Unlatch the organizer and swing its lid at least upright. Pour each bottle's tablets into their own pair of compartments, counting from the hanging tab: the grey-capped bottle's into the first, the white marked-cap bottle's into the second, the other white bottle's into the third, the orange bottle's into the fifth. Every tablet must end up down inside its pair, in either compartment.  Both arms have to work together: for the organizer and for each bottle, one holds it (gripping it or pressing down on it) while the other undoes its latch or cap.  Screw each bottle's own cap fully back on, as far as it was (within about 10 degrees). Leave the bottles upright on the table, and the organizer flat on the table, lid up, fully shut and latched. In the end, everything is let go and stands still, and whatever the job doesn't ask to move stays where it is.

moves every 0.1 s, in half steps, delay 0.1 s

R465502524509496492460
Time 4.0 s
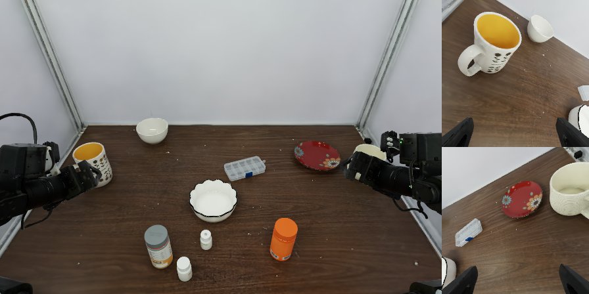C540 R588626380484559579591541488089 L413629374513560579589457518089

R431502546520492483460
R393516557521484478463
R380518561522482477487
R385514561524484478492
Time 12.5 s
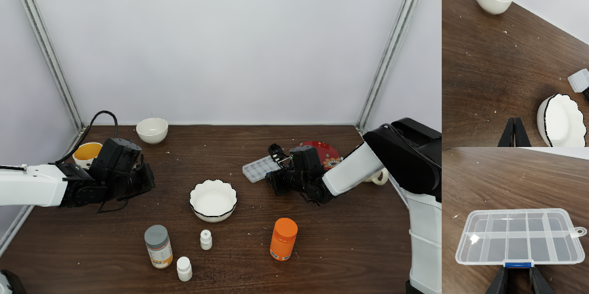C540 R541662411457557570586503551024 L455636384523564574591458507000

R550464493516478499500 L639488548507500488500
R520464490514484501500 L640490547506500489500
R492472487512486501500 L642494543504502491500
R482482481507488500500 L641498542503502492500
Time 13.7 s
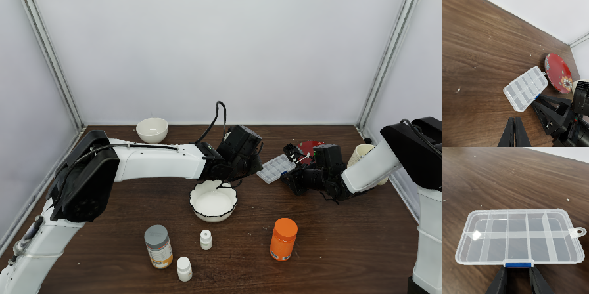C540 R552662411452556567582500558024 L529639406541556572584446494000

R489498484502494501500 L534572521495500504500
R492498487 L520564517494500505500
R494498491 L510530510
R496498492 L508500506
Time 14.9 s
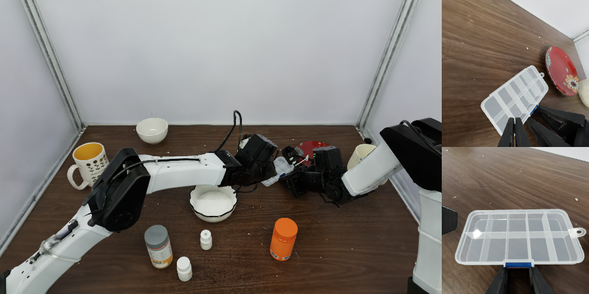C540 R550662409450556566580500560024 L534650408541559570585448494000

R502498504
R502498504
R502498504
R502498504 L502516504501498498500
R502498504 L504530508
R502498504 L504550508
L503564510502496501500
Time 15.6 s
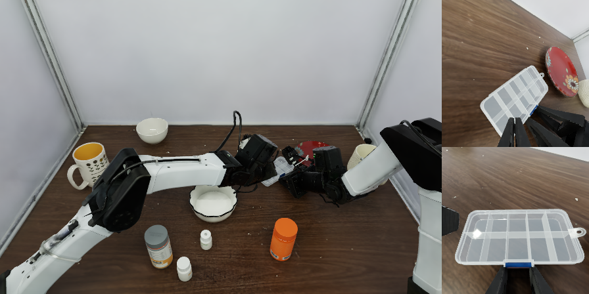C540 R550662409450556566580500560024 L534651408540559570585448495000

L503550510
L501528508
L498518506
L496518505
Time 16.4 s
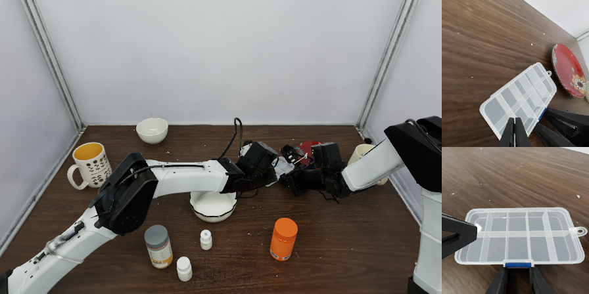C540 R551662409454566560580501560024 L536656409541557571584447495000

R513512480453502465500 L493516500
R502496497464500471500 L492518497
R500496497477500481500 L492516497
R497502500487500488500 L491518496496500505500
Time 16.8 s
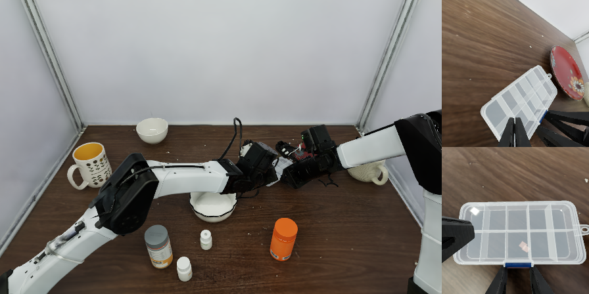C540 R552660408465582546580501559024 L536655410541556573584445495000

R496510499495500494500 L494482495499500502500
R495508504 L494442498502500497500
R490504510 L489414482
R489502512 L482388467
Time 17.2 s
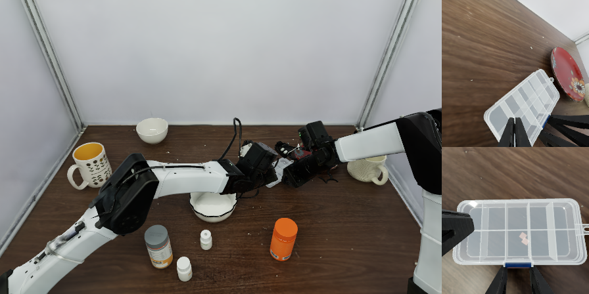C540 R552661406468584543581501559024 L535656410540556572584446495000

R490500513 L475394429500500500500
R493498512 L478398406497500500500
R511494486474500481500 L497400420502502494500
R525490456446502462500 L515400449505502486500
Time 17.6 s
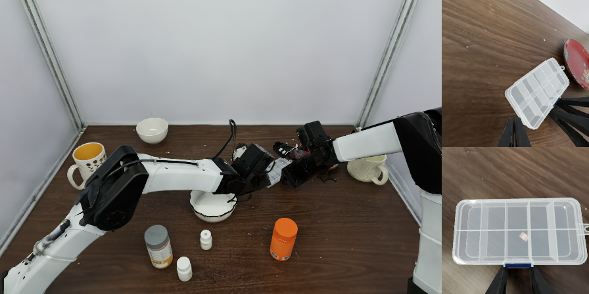C540 R551661407468585542580501560024 L528655399534565569589455499000

R521472461436502455500 L518402486509500482500
R519466457436500455500 L509412502510498483500
R522476454439500457500 L506412509510498483500
R522480454444500461500 L506410509510498483500
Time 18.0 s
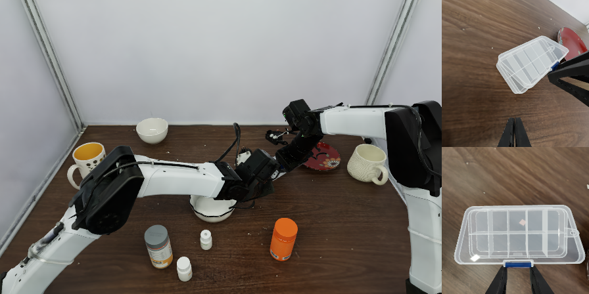C540 R548652412481595525580500560024 L529654395534565568589455498000

R511480476457502471500 L510408510512498481500
R500476497471502479500 L510416510510500483500
R503486492479502484500 L508442509507500488500
R514498478482502487500 L506478505504500495500
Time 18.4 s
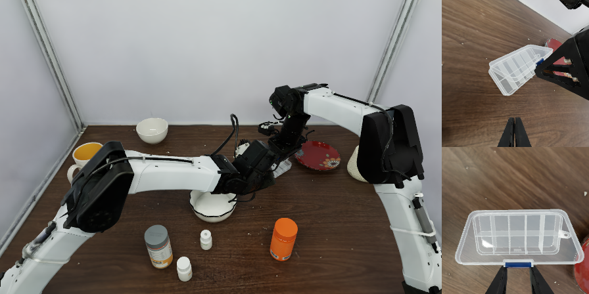C540 R545647416489598515580499560024 L531642396539559571585448496000

R522506464483502490500 L513526512
R520506470487502490500 L522554521
R516504479490502493500 L531570533
R513502482492502494500 L530596537495502506500
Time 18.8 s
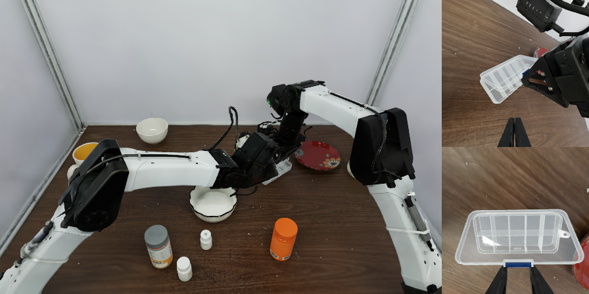C540 R547647414492599510580500560024 L533639399541555573583445495000

R511502486494502495500 L519596524496502509500
R509500492 L511578508494504508500
R505500496 L510550497495506506500
L512532494496506505500
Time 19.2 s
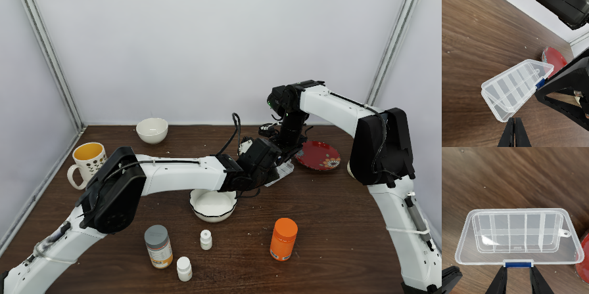C540 R548648412494600508580500560024 L534647403538557573584446498000

L512532494496506505500
L512532494496506505500
L510536493496506505500
L506538492495506506500
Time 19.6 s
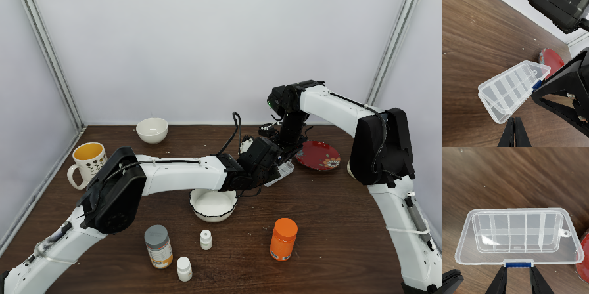C540 R548648412494600507580500560024 L535647403539557572584446497000

L503530492498504506500
L501512496
hold
L499494502
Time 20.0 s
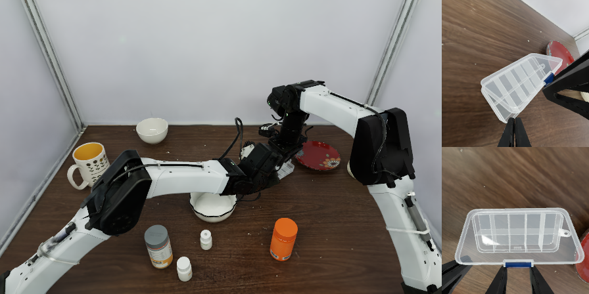C540 R548648412494600508580500560024 L535652402539559571585448497000

L499494502
L499494502
L500494500
L500494500
L499496502
L499496502
L499496502
L500496500
R500500500500500500517
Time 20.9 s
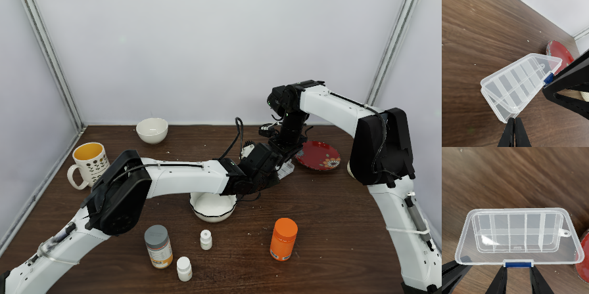C540 R548648412494600508580500560024 L535652402539559571585448496000

R500500500500500500517 L498496499
R500500500500500500512 L497496500
hold
hold
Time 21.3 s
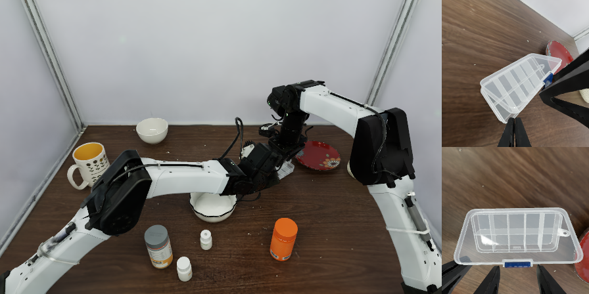C540 R548648412495600508580500560039 L535652402539559571585448496000

L499496502
R503496492 L500494500
R510492487 L500494500
R502482504511500508500 L500494500
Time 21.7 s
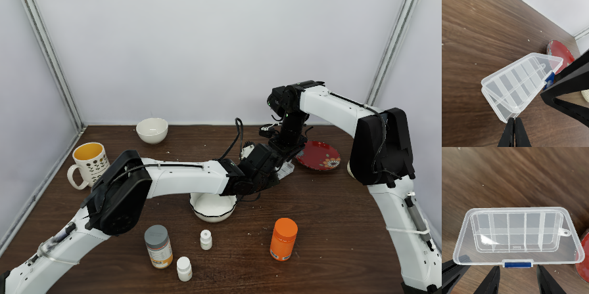C540 R549650410496600505580500560039 L535652402539559571586448496000

R489460529527500517500 L499494502
R484448535544498528500 L499494502
R483450532554498535500 L499494502
R489458524557496540500 L500494500
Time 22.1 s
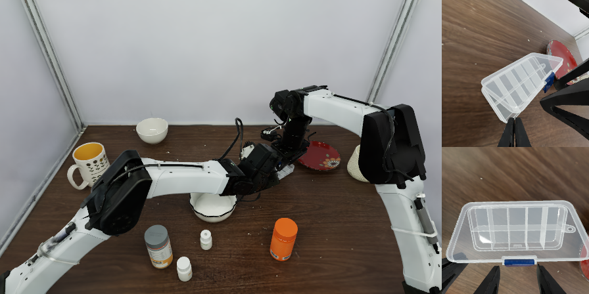C540 R550649408492599513580499559039 L535652402539559571586448496000

R481456536562496544500 L500494500
R474456545567494547500 L500494500
R471456549567492547500 L499494502
R470454547569490548500 L506504509
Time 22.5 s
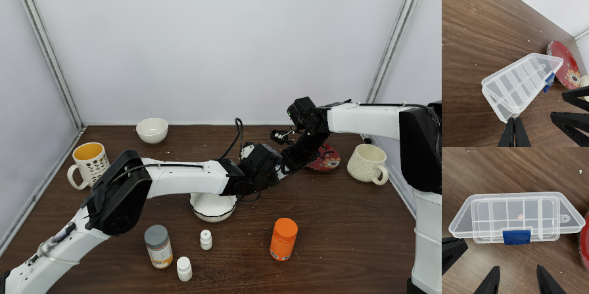C540 R553650405478592533581499558039 L535652402538559571586448496000

R470446547571490548500 L511516518500502497500
R471440546574490548500 L514522518
R472434544574490548500 L515536514
R480452530565492543500 L508564509496504505500
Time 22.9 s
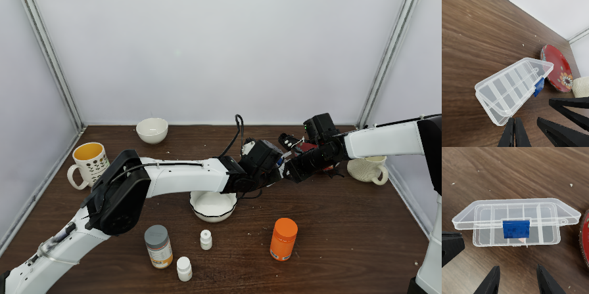C540 R553652405463577552581499559039 L537648404541556573583445495000

R490470517554494538500 L504584505494504508500
R483478522541496528500 L502580504494504508500
R473474537533496522500 L502564504495504506500
R462472551527494517500 L504550505496504505500
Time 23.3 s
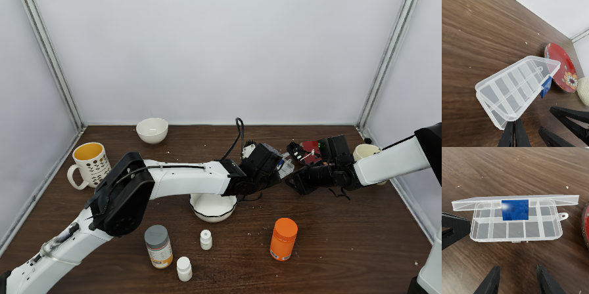C540 R554655404456564562581499558039 L536653404539557572584447496000

R463496547518494513500 L505546504496504505500
R467502535510494510500 L503548502496504505500
R469484532513494510500 L503544502496504505500
R469464532516494509500 L503532500
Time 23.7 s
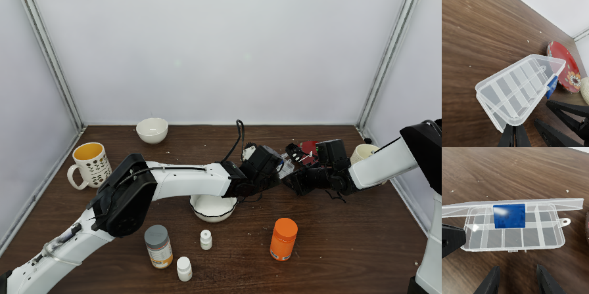C540 R554659406456564563582500558039 L537657405539558572585448496000

R469458535517494510500 L503510500
R470462530516494509500 L501510496
R471464529516494509500 L499510494
R475470524512494507500 L498510496
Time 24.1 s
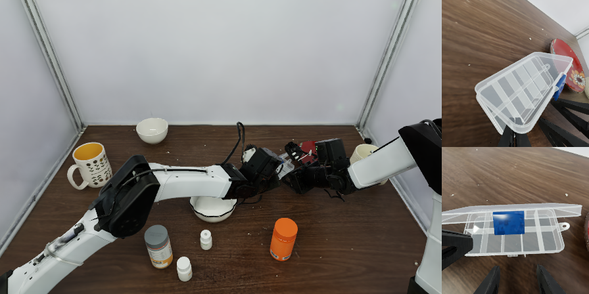C540 R552656409454560565581500558039 L537657405540557572585447495000

R482484514508494506500 L498510496
R494496505 L498510496
L498508496
R501504498 L498508496
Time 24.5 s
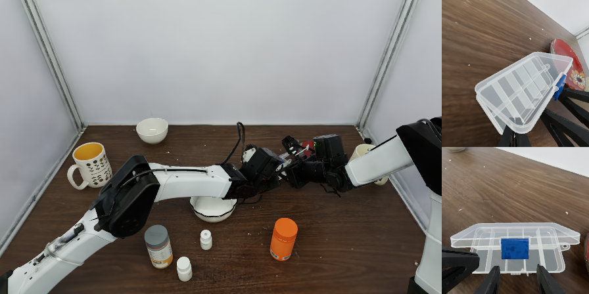C540 R549654411450556566580500560039 L537657405540557572585447495000

R504504498 L498508496
R504504498 L498508496
R506504499 L497508498
R504504498 L497508498
R504504498 L497508498
R504504498 L497508498
R504504498 L497508498
R504504498 L497508498
R504504498 L498510499
R504504498 L498512499
R501504498 L498512499
R501504498 L498512499
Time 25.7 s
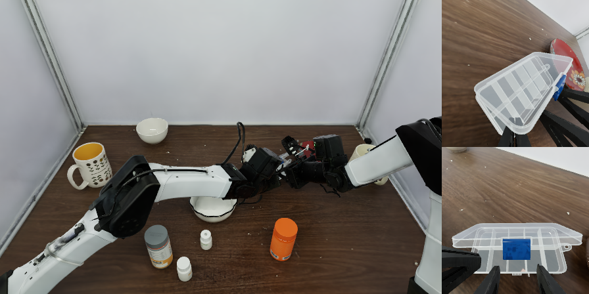C540 R549654411450556566580500561039 L537657405540557572585447495000

R492500507497502498500 L498512499
R486496519495502496500 L497512500
R477488531495504496500 L496512499
R468476543 L497510498
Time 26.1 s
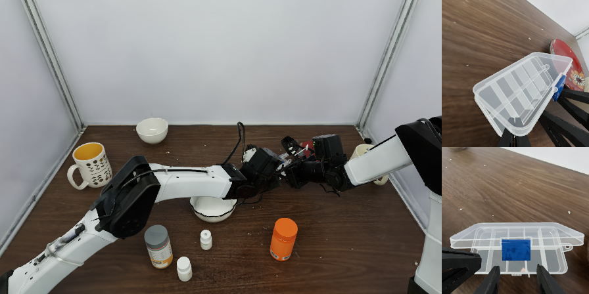C540 R549654412450558565580500560039 L537657405540557572585447495000

R462474541 L497510498
R462478541 L497510498
R465486544 L497510498
R468490546497502500500 L497510498
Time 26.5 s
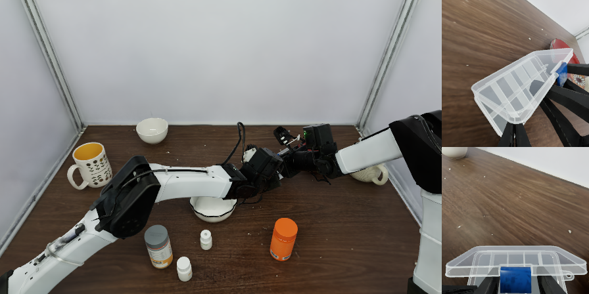C540 R543650419450557565579500561039 L537657405540557572585447495000

R470494550 L497510498
R475498551500502500500 L496510499
R475498551502502501500 L497510498
R477496551504502501500 L497510498
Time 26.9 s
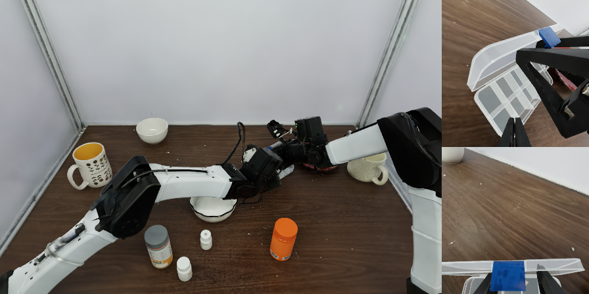C540 R539650427450557565579500561039 L537657405540557572585447495000

R479496552506502502500 L497510498
R481494553506504502500 L496508499
R486492539506502502500 L497508498
R492490524 L497508498
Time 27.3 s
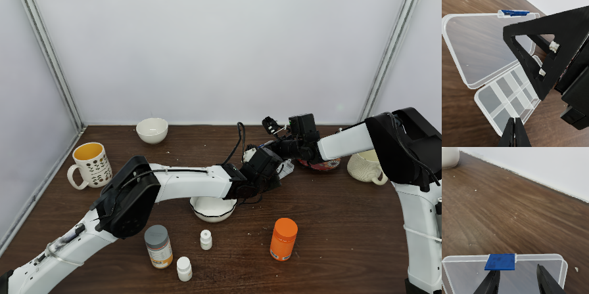C540 R536651434449555566579499561039 L537657405540557572585447495000

R496488512 L496478495500500497500
R497486510 L496450492502500494500
R497486510 L488430486
R497486510 L480412480500500497500
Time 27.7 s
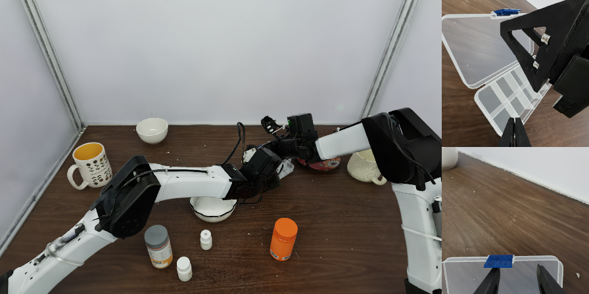C540 R536651434449555566579499561039 L537657405540557572585447495000

R498488509 L462384481498500499500
R498492506 L452358484501500498500
L466360492504500491500
L490362500510500483500
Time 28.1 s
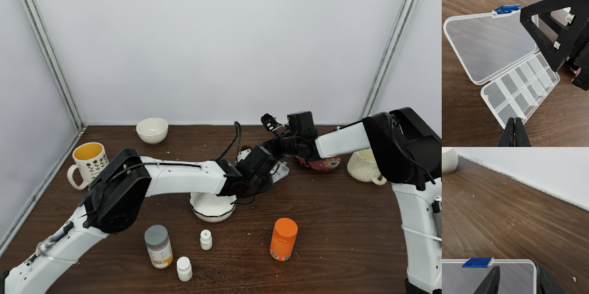C540 R536650436450554568580498560039 L528656399533567566590457498000

R498504499 L512366514515498476500
R498504496 L519368522519498472500
R498504496 L523362522520498470500
R498504496 L527360525521498468500
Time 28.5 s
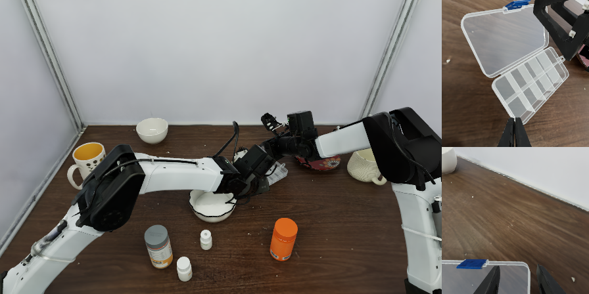C540 R536649436450554568580499560039 L527657398532570564592460499000

R500504497 L525362523521498468500
R500502497 L525368523520498470500
R500502497 L522388521517498473500
R498502499 L515424516513498482500
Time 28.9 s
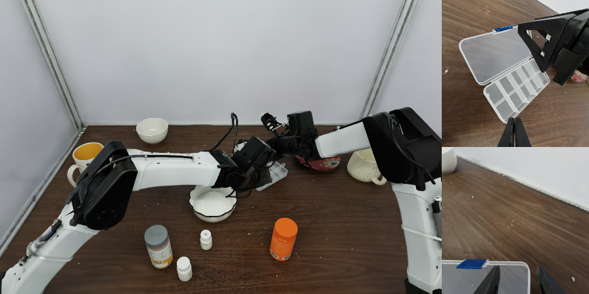C540 R536649436450554568580499560039 L529644400537563568588452496000

R498502499 L512464511507498490500
R498502499 L505496506
L499512502
L497518500
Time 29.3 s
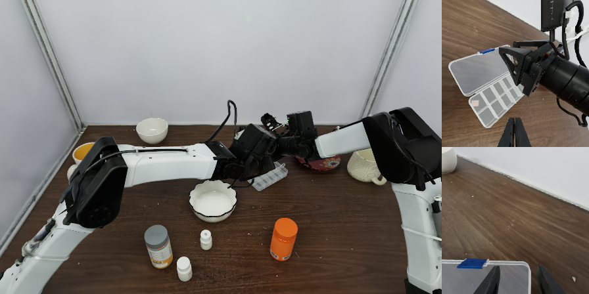C540 R536650436450554568580499560039 L531637401541558570584447495000

L497518500
L498518499
L498518499
L498518499
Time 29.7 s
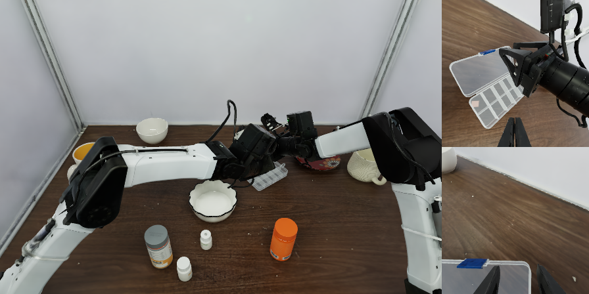C540 R536650436450554568580499560039 L530637401540558571585447495000

L500518497
L500518497
L500516497
R513502502500504500500 L500516497
R528502503498506499500 L500512497
R525502503498506499500 L500508497
R525502503498506499500
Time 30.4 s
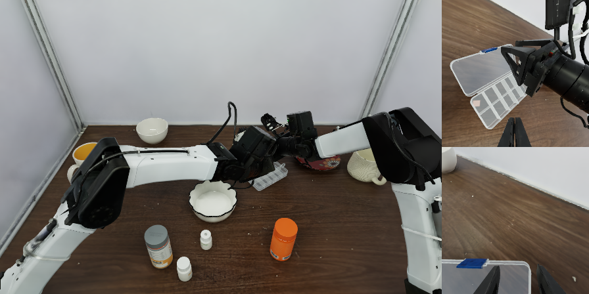C540 R536650436450554568580499560039 L530639401540559570585448495000

R518516499496504499495
R520528497494504498495
R520530497494504498492
R520532497494504498492
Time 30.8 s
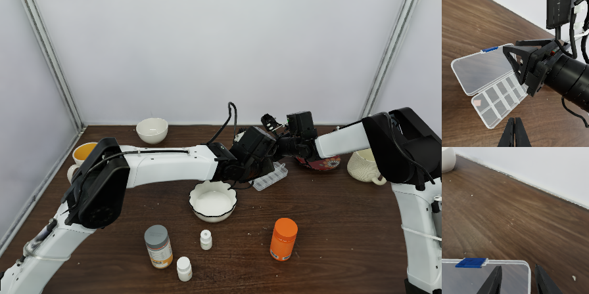C540 R536651435451555567580499560034 L530639401539559570585448496000

R518526499494504498492
R518522499496504499492
R517518498496504499492
R517516498496504499493
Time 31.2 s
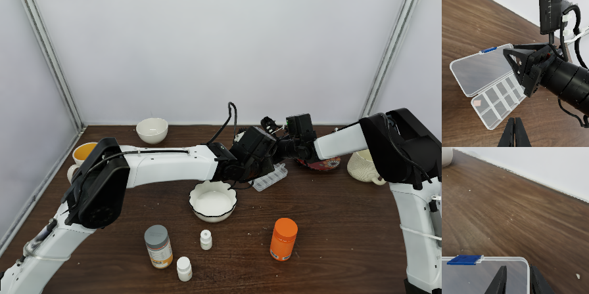C540 R537653435451556567580499560021 L530640401539559570586448496000

R517514498
R517512498
R517512498
R517512498
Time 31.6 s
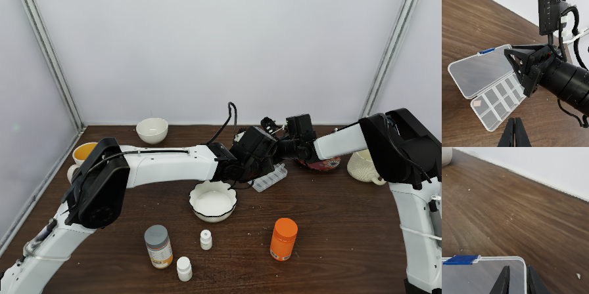C540 R537653435451556567580499560018 L530639401539559570585448496000

R516512499
R512512497
R506510495
R502510494
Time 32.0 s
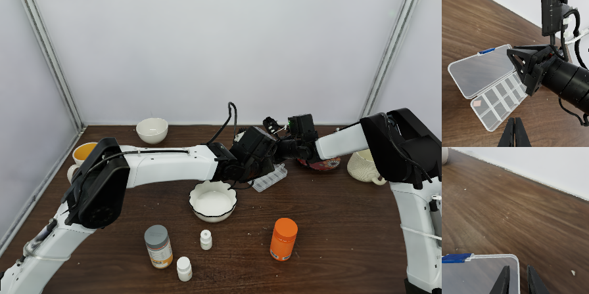C540 R539654436452557567581500558018 L530639401539559570585448496000

R500504497
hold
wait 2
R498498499502500501495
R498500499500500500495
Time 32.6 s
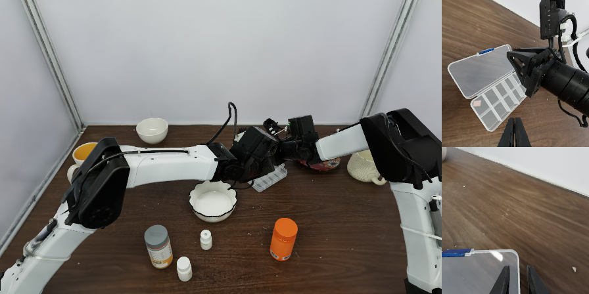C540 R539655435452557567581500558016 L530639401539559570585448496000

R500500500500500500493
R500496503502500501494
R500496503502500501495
R499496502502500501495
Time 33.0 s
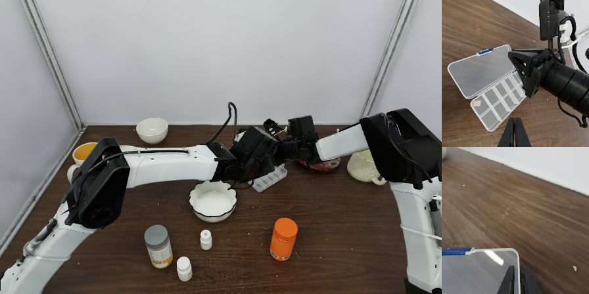C540 R539655435453558566581500558006 L530639401539559570585448496000

R497496500502500501495
hold
hold
hold
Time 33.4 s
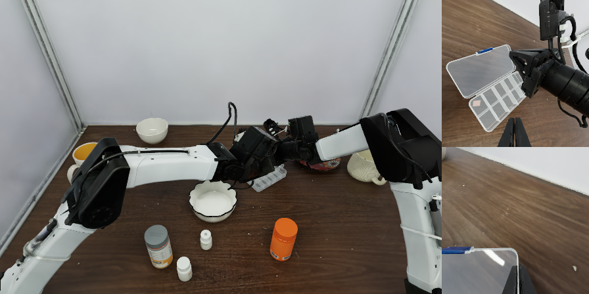C540 R539655435453558567582500558001 L530639401539559570585448496000

R499498502503500500506
R508498509500498500500
R516500515
R526500522
R531500528
R529496534
